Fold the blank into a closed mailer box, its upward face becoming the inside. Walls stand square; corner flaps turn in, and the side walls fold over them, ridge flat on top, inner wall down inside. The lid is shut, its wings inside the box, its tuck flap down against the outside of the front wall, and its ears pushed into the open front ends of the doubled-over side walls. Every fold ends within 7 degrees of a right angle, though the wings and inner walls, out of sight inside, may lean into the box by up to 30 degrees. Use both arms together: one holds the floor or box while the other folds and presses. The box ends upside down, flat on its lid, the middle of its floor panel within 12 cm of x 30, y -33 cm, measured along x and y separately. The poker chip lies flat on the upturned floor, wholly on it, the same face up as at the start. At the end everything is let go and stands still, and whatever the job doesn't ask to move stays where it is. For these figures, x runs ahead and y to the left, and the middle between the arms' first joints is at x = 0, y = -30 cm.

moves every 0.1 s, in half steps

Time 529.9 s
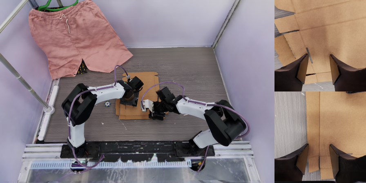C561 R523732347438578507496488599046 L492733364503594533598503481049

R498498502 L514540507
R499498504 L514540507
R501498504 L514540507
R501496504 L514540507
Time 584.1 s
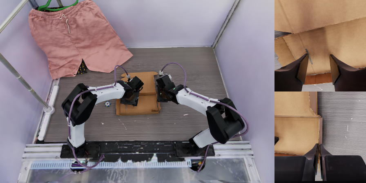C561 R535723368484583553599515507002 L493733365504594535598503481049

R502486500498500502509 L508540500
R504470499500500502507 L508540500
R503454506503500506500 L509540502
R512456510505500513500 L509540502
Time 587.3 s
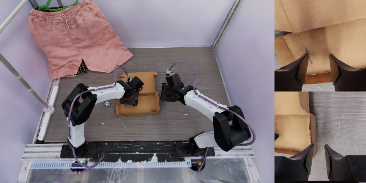C561 R541719367478582553597522507025 L492733364505594534599501483049

R483458485513458485500 L502460502497476444500
R471466479517438482500 L504452507500470427500
R462470473523416481500 L515450515503472422500
R453474467524402479500 L531448520505476424500
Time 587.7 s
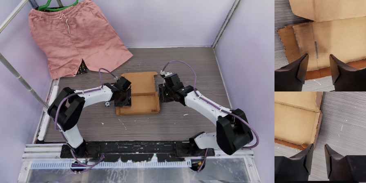C561 R538715365470580552593512534025 L487731362522592532597478498049

R448482461523390481500 L541452522506482436500
R445488460519384484500 L543454522508488446500
R442500463509382494500 L539456523508492460500
R438506463500380502500 L532458520508496470500
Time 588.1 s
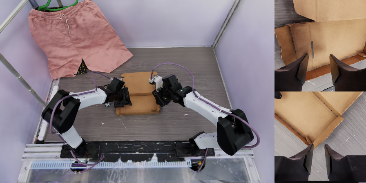C561 R531716361452579537564503577025 L489730362535587534592461504049

R433510468492382510500 L529460521508496476500
R435506468489386514500 L524464518506498480500
R445498470489402516500 L520466517507496482500
R455496468489414516500 L518466517507498484500
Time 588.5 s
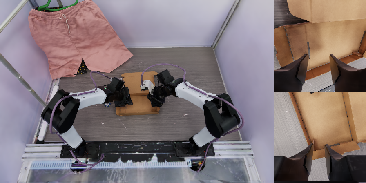C561 R523720359439579505519509598025 L490728363539585535590457504049

R465502468491436514500 L515470515507498486500
R474510471490454512500 L511480512504498491500
R480516473491472508500 L507490507
R482518479493482507500
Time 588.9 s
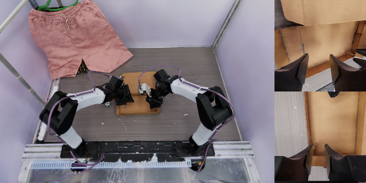C561 R520723357437577490498511599025 L492725365543582537588452504049

R482508483493490505500
R485502487493492505500
R489498484493494505500
R489496484493494505500
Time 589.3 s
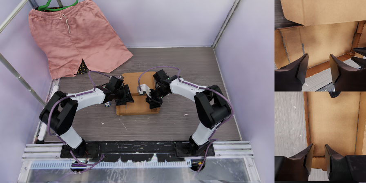C561 R519725357437577489496511599025 L492725365543582537588452504049

R489494484493496505500
R489496484493496505500
R491496485493496504500
R493498487494496501500
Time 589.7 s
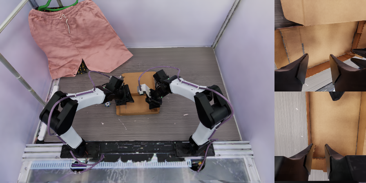C561 R518724357436576488495512599025 L492725365543582537588452504049

R496498489
R499498494
hold
R500496502
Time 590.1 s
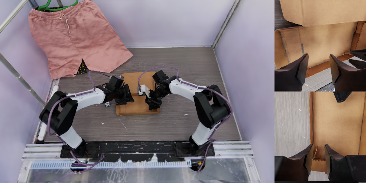C561 R518725355436575486494514599025 L492724365543582538588452504049

R501496504 L498504498
R499496506 L498504498
R499498506 L498504498
R501498504 L498504498
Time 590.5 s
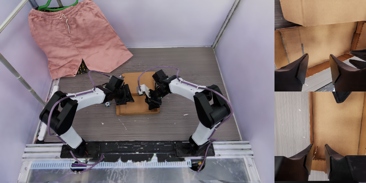C561 R518724355436575486494513599025 L492724365543582537588452504049

L498504498
hold
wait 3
R500500502502502500505 L500514502500500500460
R500500502502502500505 L501526506500498500460
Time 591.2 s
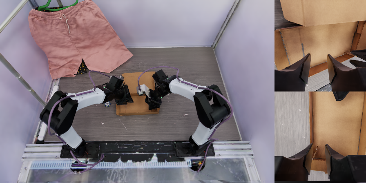C561 R518724355436575486494513599028 L492725365543583537588452505024

L499534506502498500462
L500536508502496498490
R502512500 L499530504
R500522500 L496530501
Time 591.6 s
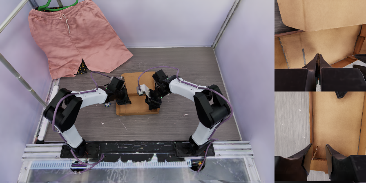C561 R517724356436575486494513599029 L493729366543582537588452505000

R498532500 L495532497
R498542498 L495532497
R503542495 L493534497
R507536495497500496500 L493534495
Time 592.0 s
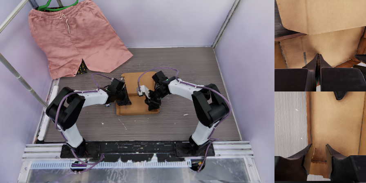C561 R517727356435575486494513599029 L493732367543582538587452504000

R514524497499500494500 L493528495
R522520500500498490500 L490528492
R525518505499498486500 L487528488
R528518509498498482500 L487528484
